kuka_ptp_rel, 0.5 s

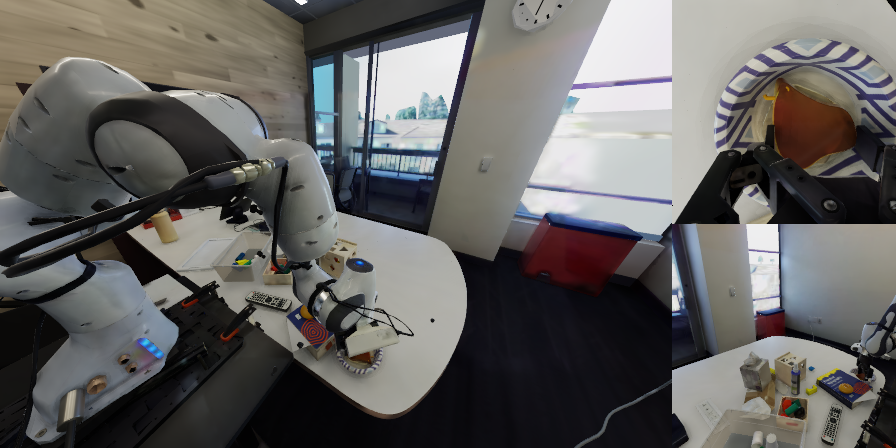R joints -64 54 10 -115 -41 167 -64, 352 -405 24, 1 -2 -100, -70 71 -2, 73. Camera -1 -538 660, 78 45 -44, 50 -87 -1

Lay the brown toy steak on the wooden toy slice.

PTP_REL {A1 -0.23, A2 -0.16, A3 0.25, A4 -0.07, A5 0.22, A6 -0.24, A7 -0.28}
GRIP(87.6)
